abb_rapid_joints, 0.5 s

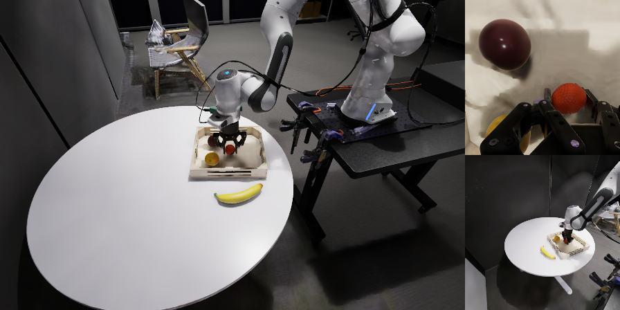R joints -15 47 13 -110 -21 154 -65, 594 -4 26, -2 2 -100, -98 20 2, 44. Camera 774 725 701, -18 -71 -68, -97 25 0
MoveAbsJ [-15.1,47.3,13.1,-110.0,-20.6,154.0,-64.7], vmax, fine, tool0;
g_MoveTo 43.7;

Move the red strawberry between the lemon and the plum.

MoveAbsJ [-13.3,48.4,11.3,-108.7,-21.1,154.9,-62.7], vmax, fine, tool0;
g_MoveTo 9.9;
